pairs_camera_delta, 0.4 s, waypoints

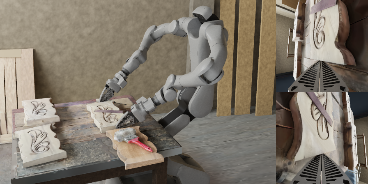R -241 65 2116, -62 76 -19, -62 -62 -47, 0. L -110 186 1805, -82 55 14, 55 70 46, 0. Camera 821, 0 -94 -34

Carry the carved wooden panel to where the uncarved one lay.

R: position x=+2 y=+0 z=+6 rotation rx=-0.3 ry=+0.0 rz=-0.7 | L: position x=+6 y=+6 z=-4 rotation rx=+0.3 ry=-0.2 rz=-1.0
